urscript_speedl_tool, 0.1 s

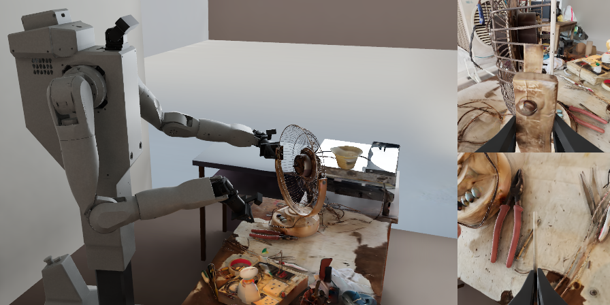R 90 886 1635, 57 79 24, -6 33 -94, 3. L 231 758 2019, 38 12 -92, -92 0 -38, 31. Base. Head 5 46. Camera 1019, 0 34 94, 100 0 0

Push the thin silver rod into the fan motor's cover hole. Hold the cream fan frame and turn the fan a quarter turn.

speedl(in_tool([0.051, 0.051, -0.016, -0.06, 0.06, -0.04]), a=5) # right
rq_move(255) # right
speedl(in_tool([0.000, 0.000, 0.000, 0.00, 0.00, 0.00]), a=5) # left
rq_move(255) # left
set_base([0.000, 0.000, 0.00])
set_head([0.00, 0.00])
